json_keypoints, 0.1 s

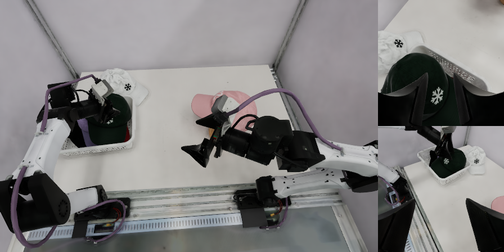R 94 -38 368, 49 87 -9, 87 -49 0, 87. L 326 248 213, 62 -64 -45, -77 -61 -20, 41. Camera -190 -9 841, 55 -3 -84, -7 -100 0
{"right": {"points": [34.8, -142.2, 378.3, 47.5, -12.0, 367.5, 140.2, -64.6, 367.6]}, "left": {"points": [251.7, 324.4, 267.1, 303.1, 229.1, 207.2, 349.7, 266.0, 219.2]}}

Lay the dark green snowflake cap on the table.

{"right": {"points": [34.8, -142.2, 378.2, 47.6, -11.9, 367.4, 140.3, -64.7, 367.5]}, "left": {"points": [235.7, 345.8, 279.5, 283.9, 246.3, 223.7, 327.6, 288.1, 219.9]}}
